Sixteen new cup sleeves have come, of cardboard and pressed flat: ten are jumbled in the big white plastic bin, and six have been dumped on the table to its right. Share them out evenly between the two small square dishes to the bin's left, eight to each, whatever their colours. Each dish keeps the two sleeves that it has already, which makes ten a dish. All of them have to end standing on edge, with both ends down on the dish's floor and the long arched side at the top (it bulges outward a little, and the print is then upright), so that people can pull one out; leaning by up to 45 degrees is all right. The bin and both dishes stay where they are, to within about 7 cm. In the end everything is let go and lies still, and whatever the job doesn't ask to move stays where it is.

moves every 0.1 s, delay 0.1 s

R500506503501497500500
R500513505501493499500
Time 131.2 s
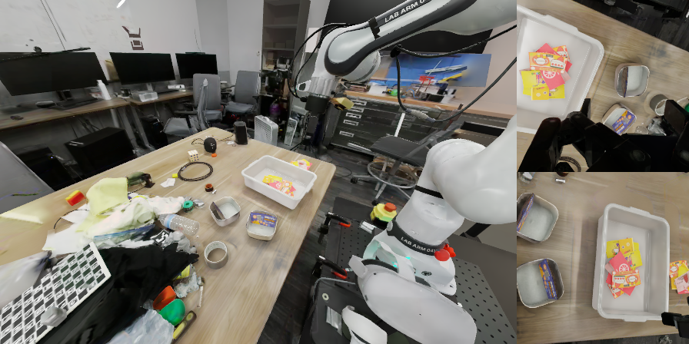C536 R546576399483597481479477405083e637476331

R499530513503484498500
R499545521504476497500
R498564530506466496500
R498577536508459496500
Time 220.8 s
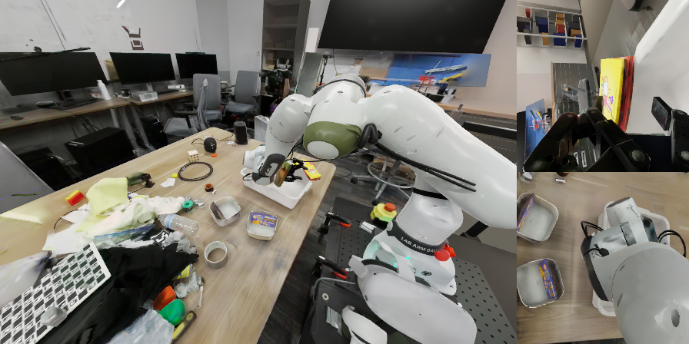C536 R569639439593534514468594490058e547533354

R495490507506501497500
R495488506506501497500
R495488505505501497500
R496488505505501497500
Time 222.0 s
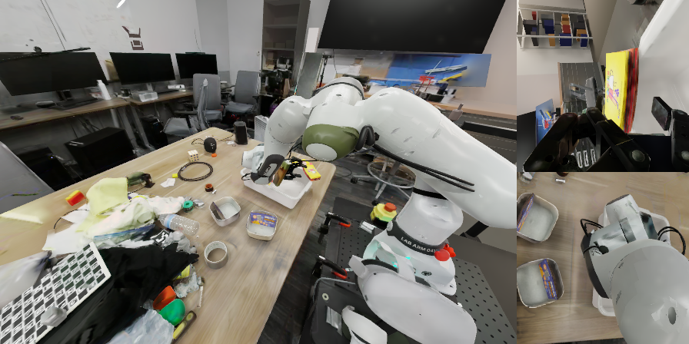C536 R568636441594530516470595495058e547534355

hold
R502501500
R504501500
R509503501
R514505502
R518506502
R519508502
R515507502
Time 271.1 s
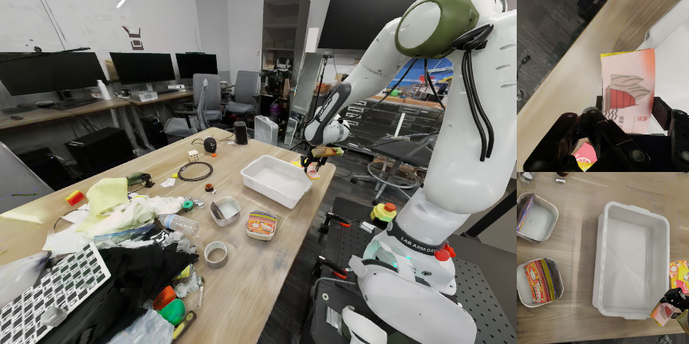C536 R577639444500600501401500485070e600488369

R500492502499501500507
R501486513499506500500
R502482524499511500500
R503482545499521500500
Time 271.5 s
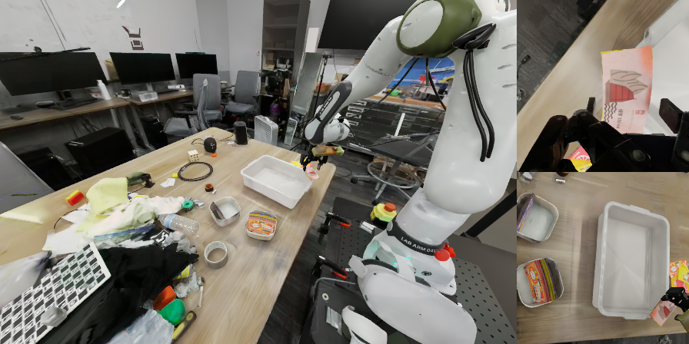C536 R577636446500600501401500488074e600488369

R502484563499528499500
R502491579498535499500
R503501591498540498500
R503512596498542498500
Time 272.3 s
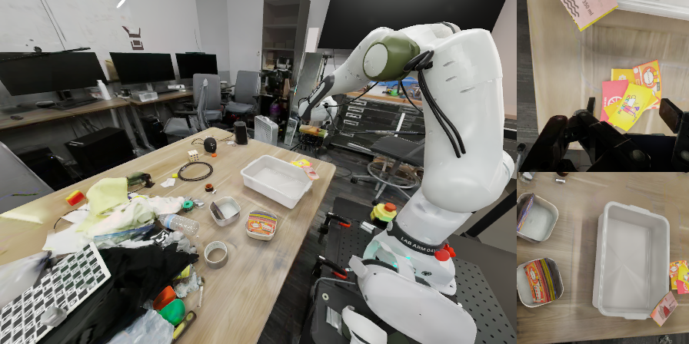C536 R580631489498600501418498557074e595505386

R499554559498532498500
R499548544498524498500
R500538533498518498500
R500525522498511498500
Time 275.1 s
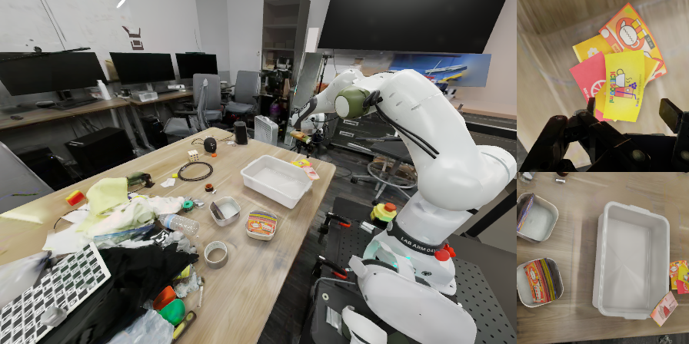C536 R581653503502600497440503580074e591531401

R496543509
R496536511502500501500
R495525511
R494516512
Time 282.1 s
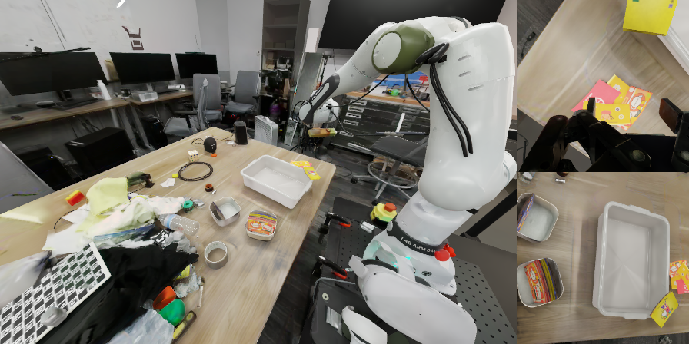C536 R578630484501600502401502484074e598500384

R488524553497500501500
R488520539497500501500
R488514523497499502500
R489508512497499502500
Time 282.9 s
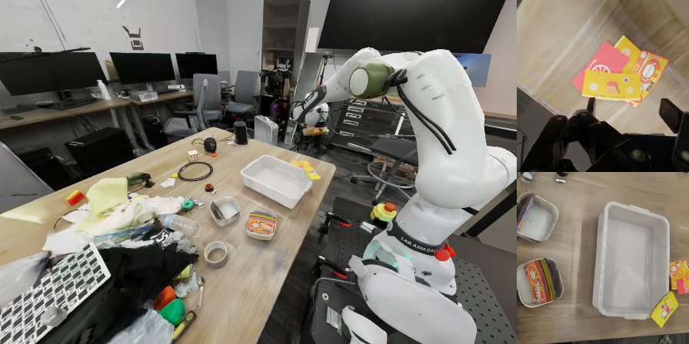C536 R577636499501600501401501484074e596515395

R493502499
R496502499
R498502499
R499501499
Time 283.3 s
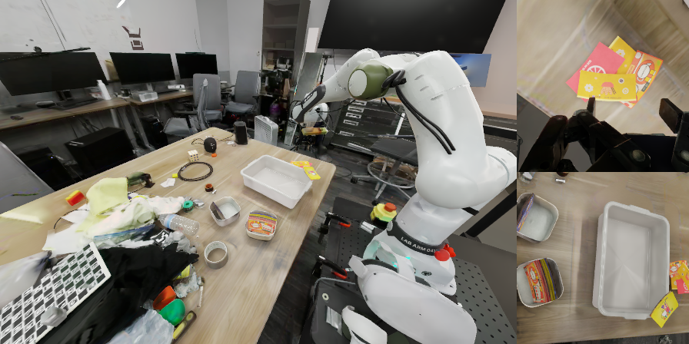C536 R575637499500600500401500484074e596515395

hold
hold
hold
R502499500
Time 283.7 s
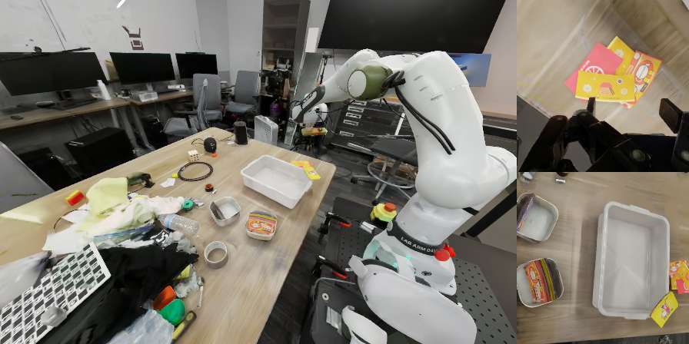C536 R575637499500600500401500484074e595515395

R502499500
hold
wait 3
R501502500500506500500
R501505501500511500500
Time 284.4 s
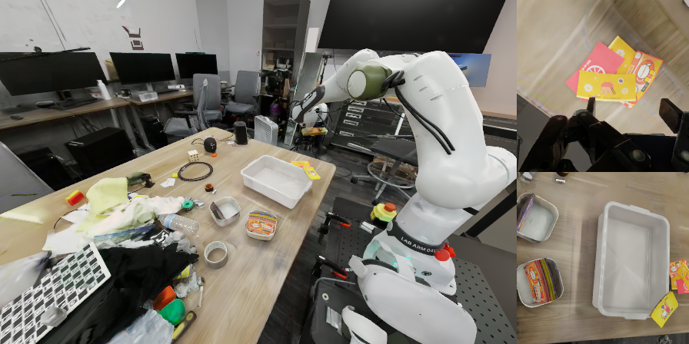C536 R575637499500600500401500486074e595516395

R503512503500526500500
R504518505500539500500
R505526508500553499500
R505531511500562499500
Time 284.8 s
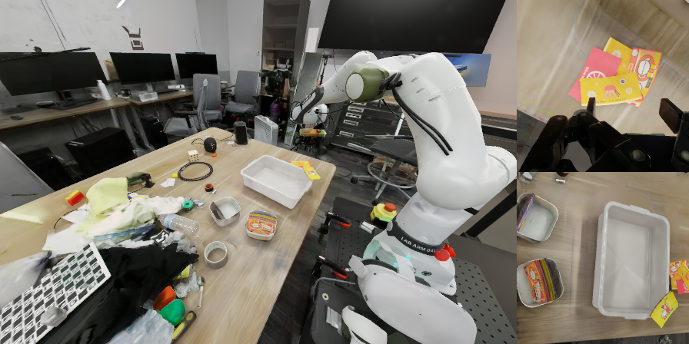C536 R577641500499600500403499525074e593519396

R506534512500568499500
R506536513500570499500
R507537513499569499500
R507538514499568498500
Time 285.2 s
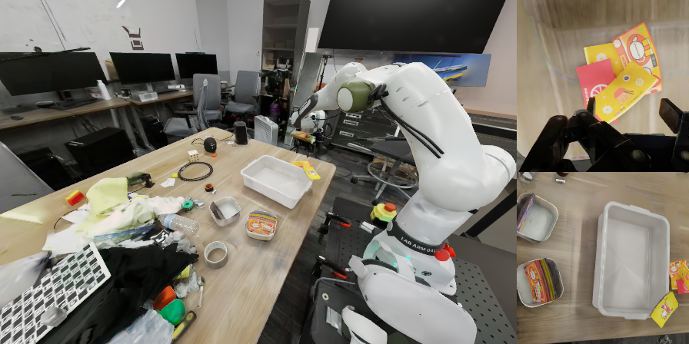C536 R579650502499600500442500582074e589527399

R506539513499557498500
R505540511500547498500
R503538509500531499500
R503534507500519499500
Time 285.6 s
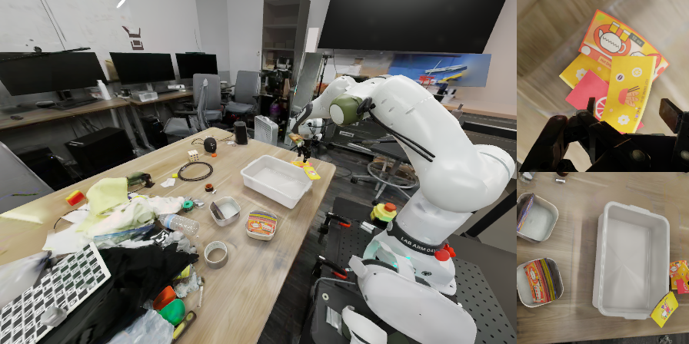C536 R579661503500600499482501598074e587536401

R503524507501511499500
R503516507501507499500
R503509507501505500500
R503505506501504500500
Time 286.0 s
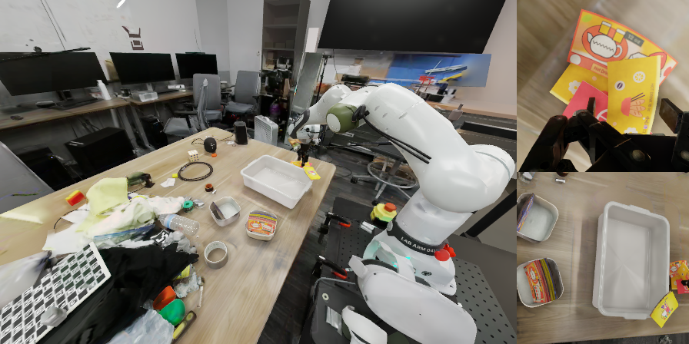C536 R579665504500600499486501599074e587540402

R504504505501504500500
R504504504501504500500
R505504504501504500500
R505505503501504500500
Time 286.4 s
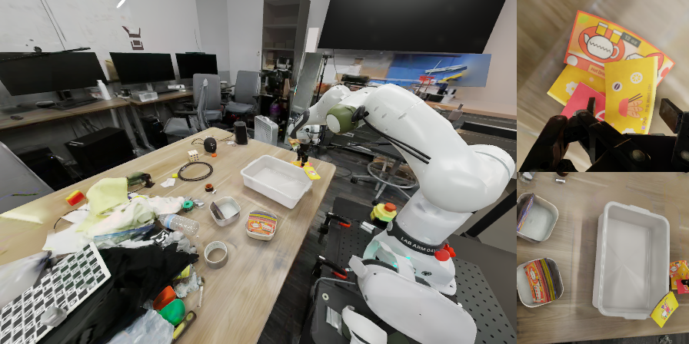C536 R579665504500600499487501599074e587541402

R504504503
R503503503
R501502503
R499501502
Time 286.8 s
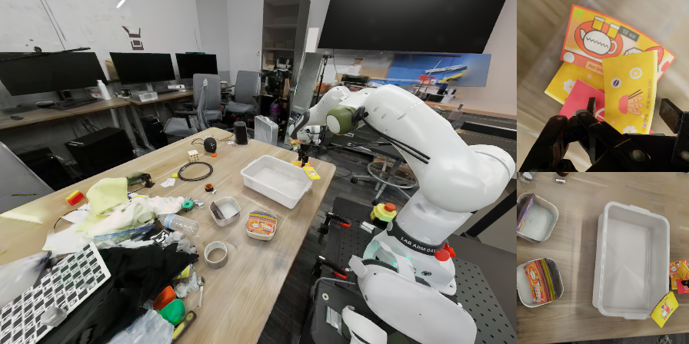C536 R581666505501600499490501599074e587542402

R498500501
R498500500
R498500499
hold
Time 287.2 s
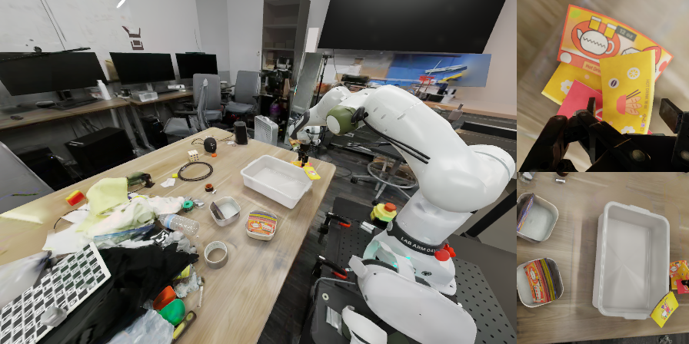C536 R580666505501600500490500599074e587542402

hold
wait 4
R500499499500499500492
R500499499500499500492
R501499499500499500485
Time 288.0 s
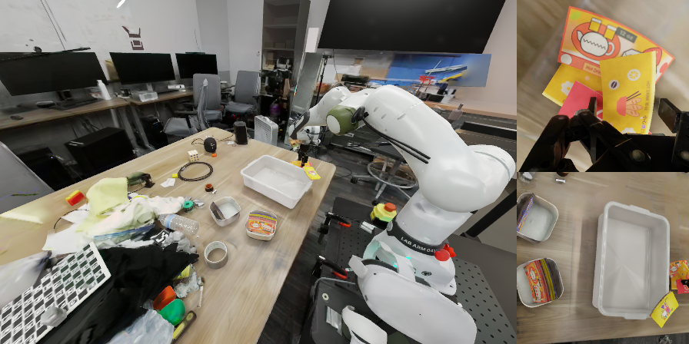C536 R580666505500600500490500600064e587542402

R502501497500499500491
R502501497500499500483
R502503497500499500488
R502499496499499500488
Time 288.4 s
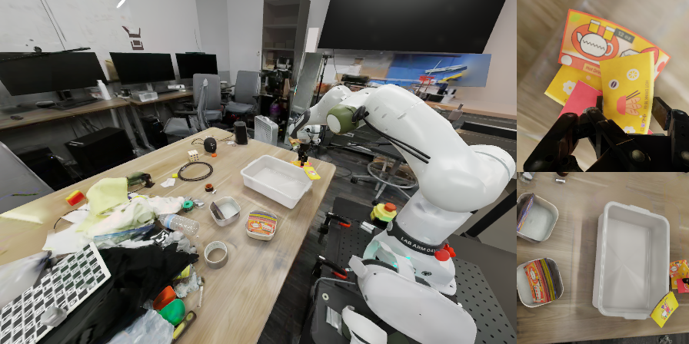C536 R580665505500600500490500600058e588541402

R502495496499498500488
R502480492499492499490
R501465489500486499490
R501441479499473499490
R501422469499463499490
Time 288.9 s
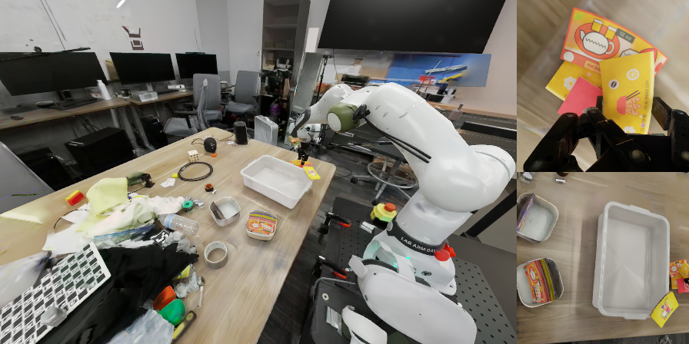C536 R579657506500600501474499597058e588533399

R500414452498454499490
R500415438498449500490
R500433418497446500490
R500450404497444500490
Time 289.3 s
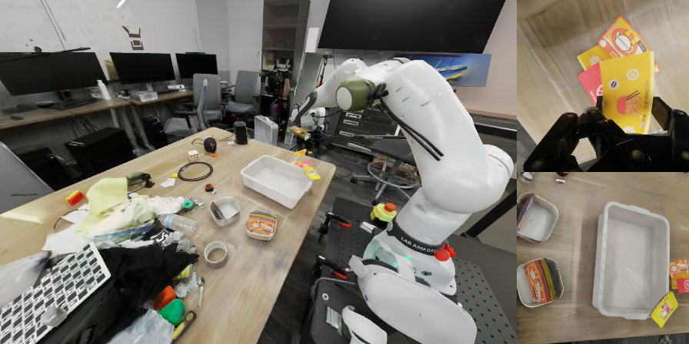C536 R578637498500600502436499577058e589516392

R500472389497443499490
R500485381498442499490
R500494380498444500490
R501496383499446500490
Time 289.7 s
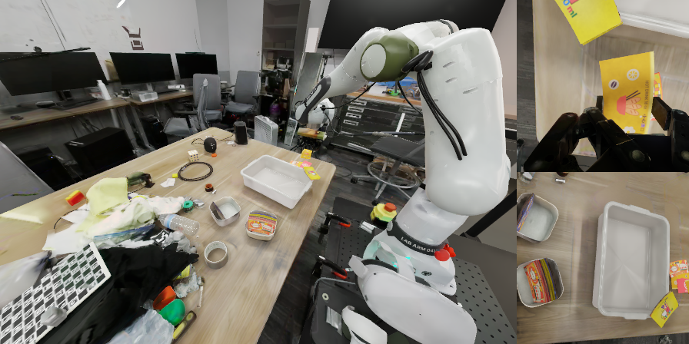C536 R576631471501600500405501530058e594497378

R503501402499455501490
R504505420500463501490
R506509447500476501490
R507513467500485500490
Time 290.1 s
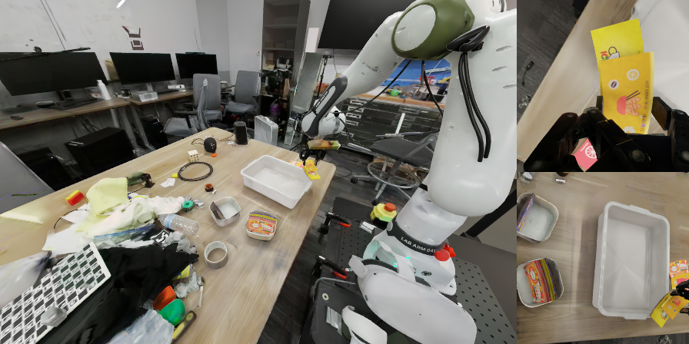C536 R575634447500600500400500491058e598488368

R506511482500492500490
R505508490500495500490
R505505495500497500490
R505503496
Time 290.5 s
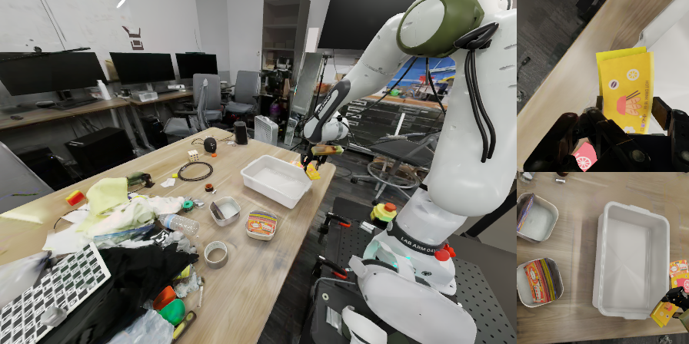C536 R576637443500600500401500485058e599487367

R505503497
R504503496
R504503496
R503502497
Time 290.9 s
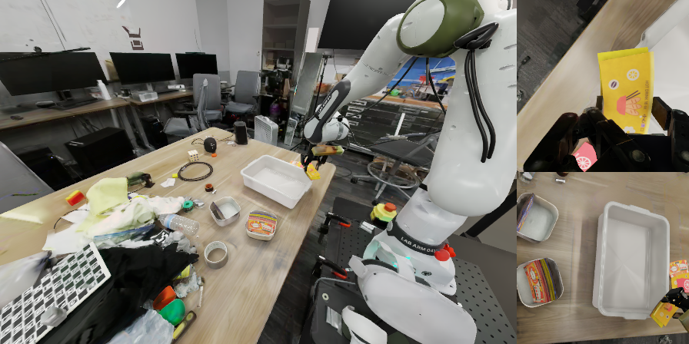C536 R577637443500600500401500485058e599487367

R502501498
hold
hold
hold
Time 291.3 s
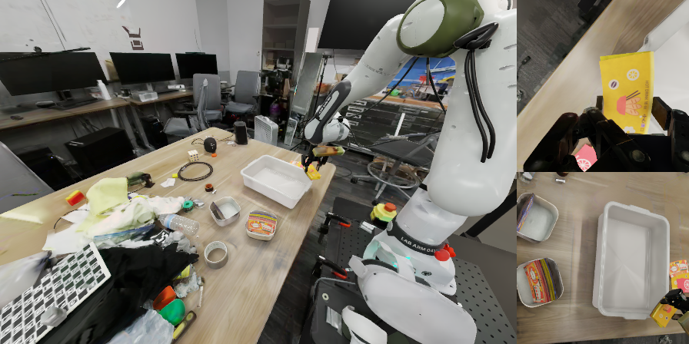C536 R577637443500600500401500484058e599487367

hold
R500499500500500500516
R500499500500500500516
R500495501500501500516
R500492502500501500508
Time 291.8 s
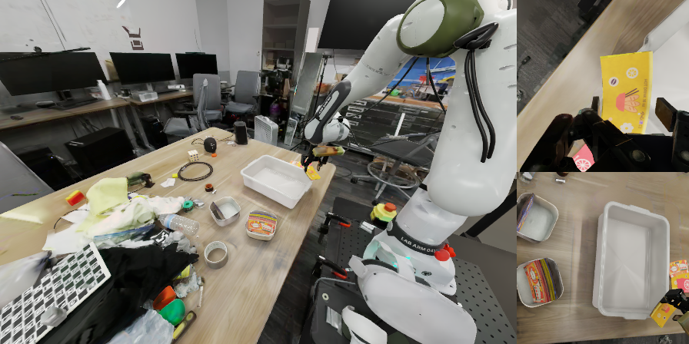C536 R577637443500600500401500484074e599487367

R502486512500504500500
R504482521500507500500
R507481540499513500500
R509482555498519500500
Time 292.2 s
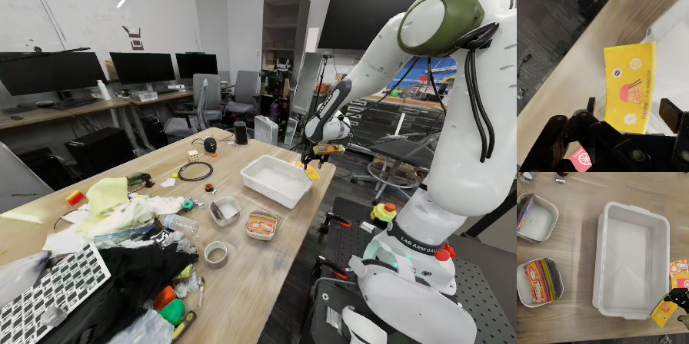C536 R579633449499600502400499490074e600488369

R512488572498524499500
R514497584498527498500
R514509587497528498500
R512518587497529498500
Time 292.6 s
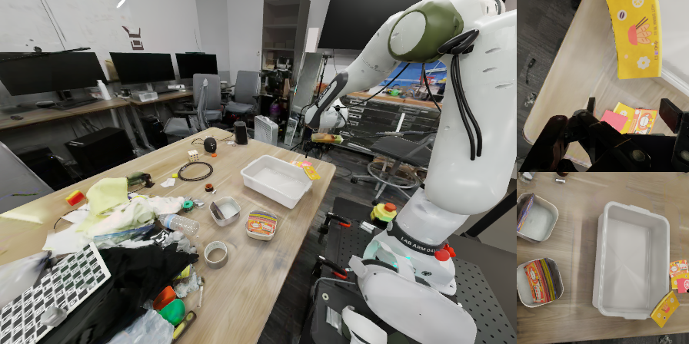C536 R583629469498600502401498512074e599493375

R510531580497528498500
R508540574497527498500
R505546561497524497500
R503548550497521498500
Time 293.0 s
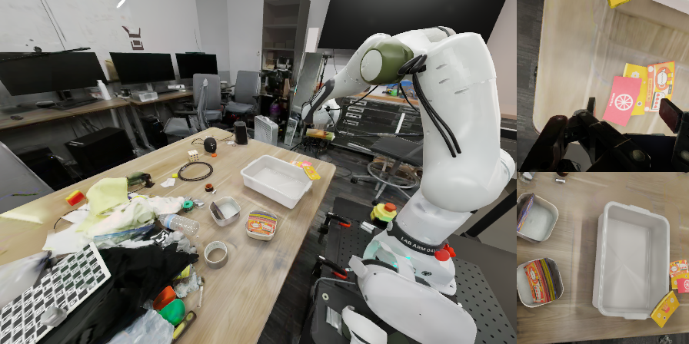C536 R588639491498600502409498540074e595508389

R500539536497516498500
R498529527498512498500
R497516518498508499500
R496506511498505499500
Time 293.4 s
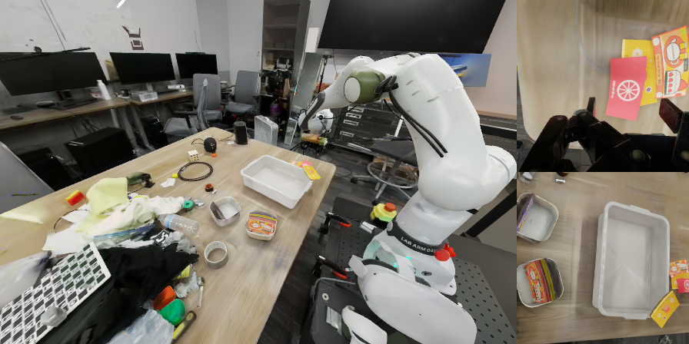C536 R588648497500600502413499549074e593518396

R496501507498504500500
R497499504498503500500
R498499502497503499500
R498500501497503499500
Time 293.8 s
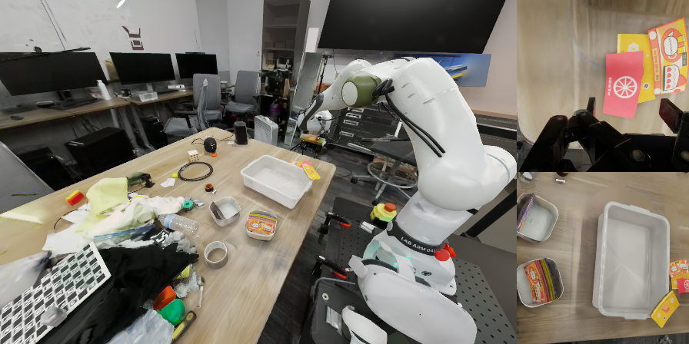C536 R588648498499600501414499551074e593520397

R499500502498502499500
R500501502
R502501501
R502501500
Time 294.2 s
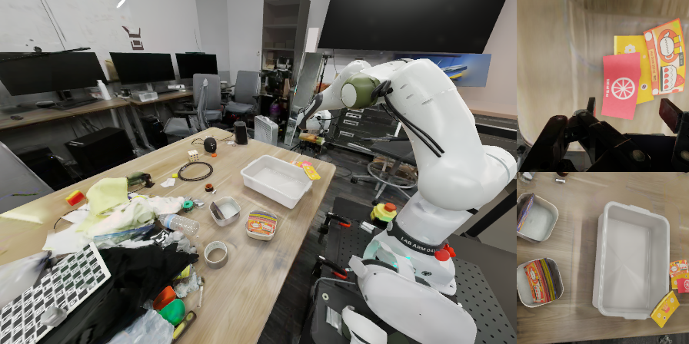C536 R587648499499600500415500552074e593521397

R502500500
hold
hold
hold
hold
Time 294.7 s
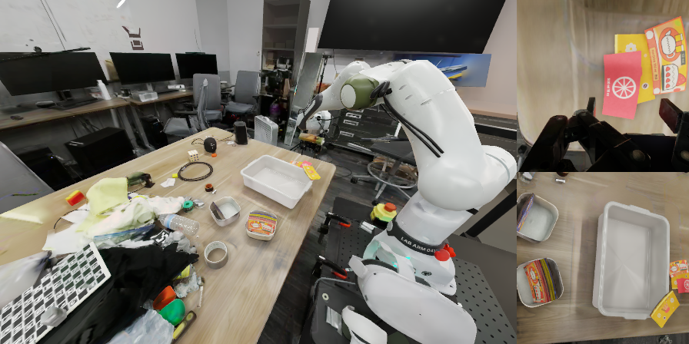C536 R587648499500600500414500552074e593521398

hold
R500503499
R500508499
R500520500
R499531502501501501500
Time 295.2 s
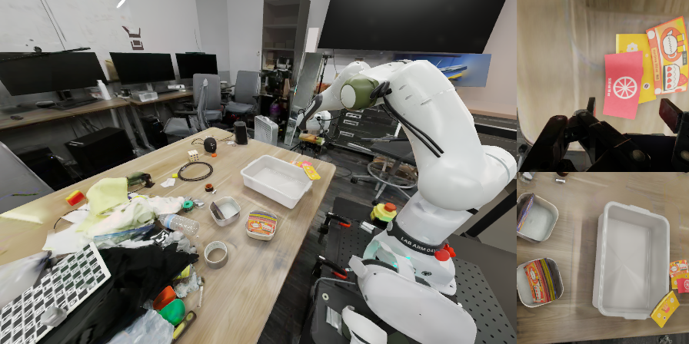C536 R588649499501600499414501552074e593523398

R498540504
R497546507503501503500
R496541508503501503500
R495534509503501504500
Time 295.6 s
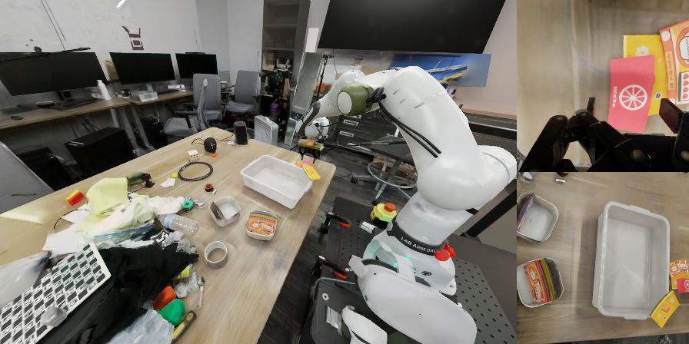C536 R589661498502600498415502552074e592528400

R494522509503501504500
R493513509503501504500
R493506509503501504500
R493503508503501504500
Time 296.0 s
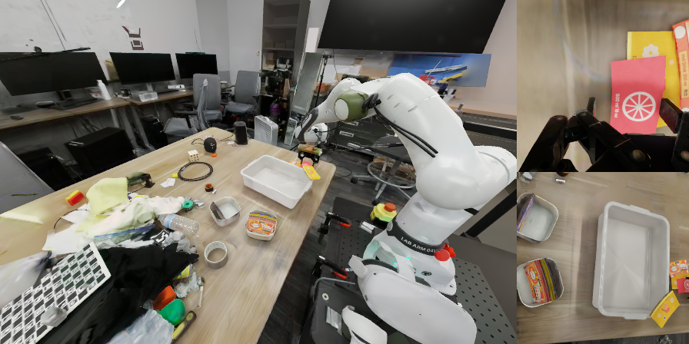C536 R589666498501600499415502552074e593533402

R494502506503501504500
R494502505502501503500
R494503505502501503500
R495503504502500503500
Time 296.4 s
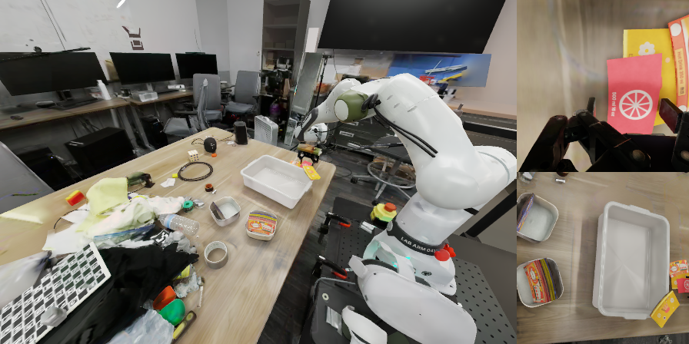C536 R588666499500600500415500553074e593533402

R497502503
hold
hold
hold
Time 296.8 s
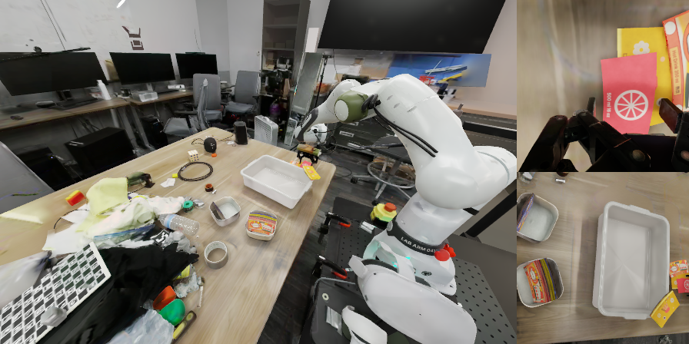C536 R587667500498600501415498553074e593534403

hold
hold
hold
R500500499500500500492
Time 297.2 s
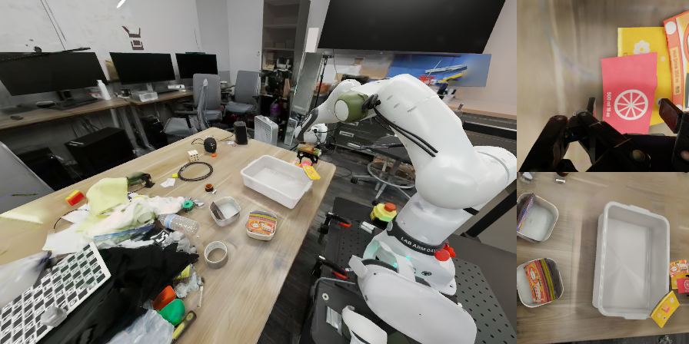C536 R587666500498600501415498553074e593534403

R500500499500500500492
R500500498500500500485
R501500498500500500491
R501500498500500499483
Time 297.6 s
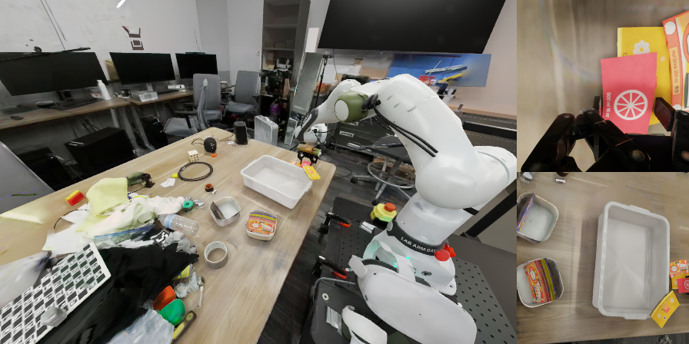C536 R587666501498600501415497553058e593534403

R503501496499500499488
R503497496499500499488
R503494496499500499488
R502478494499497499490
R502463491499495499490
